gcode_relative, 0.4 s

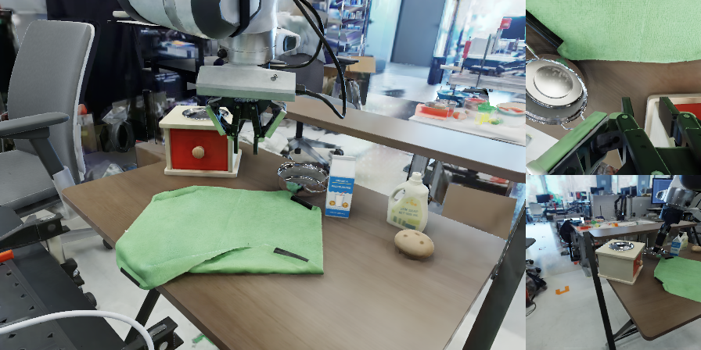R 668 114 87, 18 17 -97, -68 73 0, 32. Camera 245 -346 311, 65 64 -41, 71 -70 4

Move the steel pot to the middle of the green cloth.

G91 G1 X29.1 Y-22.7 Z-13.3 A-2.1 B1.9 C0.5 S40.2
